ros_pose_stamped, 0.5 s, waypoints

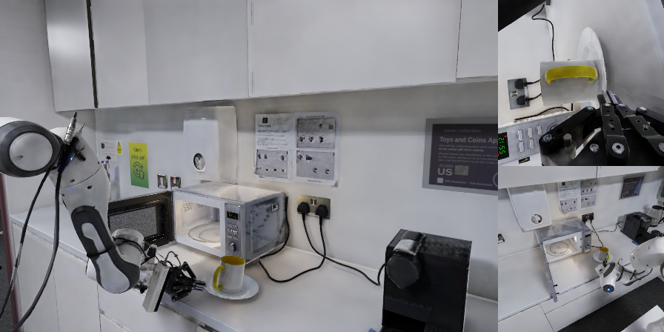R 588 -78 38, 77 -52 -37, -30 21 -93, 2. Camera -96 -770 551, 80 59 -13, 59 -81 -1
pose: {position: {x: 0.5882, y: -0.0785, z: 0.0379}, orientation: {x: -0.385, y: 0.732, z: -0.494, w: 0.266}}
gripper: {position: 0.0019}

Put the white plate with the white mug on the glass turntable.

pose: {position: {x: 0.5744, y: -0.0641, z: 0.0957}, orientation: {x: -0.414, y: 0.681, z: -0.516, w: 0.314}}
gripper: {position: 0.0000}
